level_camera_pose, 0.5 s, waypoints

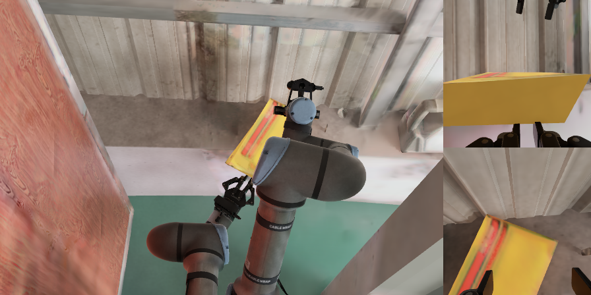R 242 1768 870, 5 91 42, 99 0 -13, 81. L 101 1963 720, 56 -12 82, 82 0 -57, 17. Camera 2564, 0 92 39, 100 0 0
R560942468505591542599500487081 L525991430556488582582500443017

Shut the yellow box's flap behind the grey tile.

R560940467505590542599501487087 L508990437551488585586500449017
